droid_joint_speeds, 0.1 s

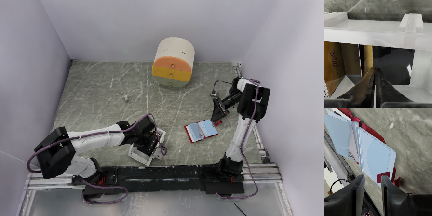R joints -17 134 94 -88 -39 -50, 289 -303 37, -27 74 -61, 21 -58 -79, 23. L joints -58 79 43 -30 13 63, 145 60 52, 2 -45 -89, -83 49 -26, 0. Camera -175 35 938, 51 -5 -86, -3 -100 4

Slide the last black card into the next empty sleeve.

[0.00, 0.00, 0.00, 0.00, 0.00, 0.00, 0.74, 0.12, 0.39, 0.31, -0.10, 0.08, 0.11, 1.00]
